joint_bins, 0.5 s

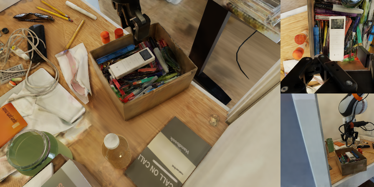R joints -1 23 9 -102 -4 122 21, 625 87 191, -7 2 -100, 18 98 1, 56. Camera 835 373 572, -28 -34 -89, -77 64 0

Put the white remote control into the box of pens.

done
